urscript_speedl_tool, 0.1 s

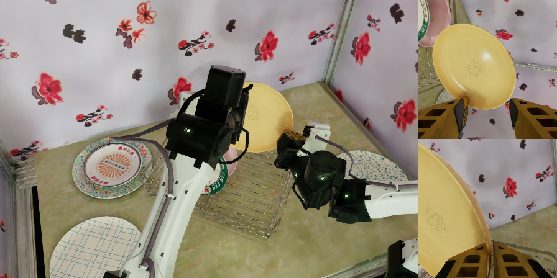R 186 658 625, -19 0 98, 93 33 18, 3. L 50 533 576, 23 52 82, 15 -86 50, 45. Camera 964, 0 73 68, 100 0 0

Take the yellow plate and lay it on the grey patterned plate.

speedl(in_tool([0.005, 0.140, 0.047, -0.21, -0.25, 0.29]), a=5) # right
rq_move(255) # right
speedl(in_tool([-0.014, -0.036, 0.040, 0.19, 0.19, 0.23]), a=5) # left
rq_move(133) # left
